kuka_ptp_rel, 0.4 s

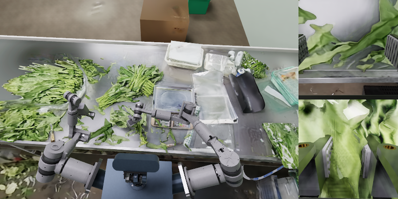R joints -23 105 35 -70 42 85 43, 379 108 93, 23 20 -95, 63 -78 -1, 23. L joints 42 92 -99 -108 -23 150 -28, 379 432 166, 1 -2 -100, -1 -100 2, 81. Camera -104 -48 1315, 50 3 -87, 5 -100 0

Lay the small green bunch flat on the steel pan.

R: PTP_REL {A1 2.45, A2 -0.82, A3 0.23, A4 -0.99, A5 2.25, A6 1.61, A7 0.70}
R: GRIP(17.6)
